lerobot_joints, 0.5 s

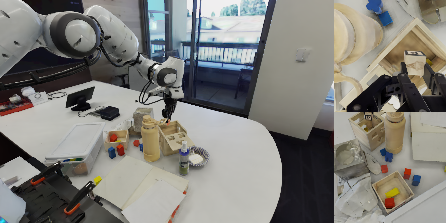R joints -12 55 -2 -73 9 124 68, 712 -132 196, -6 15 -99, 100 5 -5, 29. Camera 16 -546 658, 77 46 -45, 50 -86 -2
{"j1.pos": -11.6, "j2.pos": 55.4, "j3.pos": -1.5, "j4.pos": -73.4, "j5.pos": 9.3, "j6.pos": 123.7, "j7.pos": 67.7, "grip.pos": 33}

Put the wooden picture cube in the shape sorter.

{"j1.pos": -11.6, "j2.pos": 61.5, "j3.pos": -1.4, "j4.pos": -68.4, "j5.pos": 9.7, "j6.pos": 125.6, "j7.pos": 67.9, "grip.pos": 0}
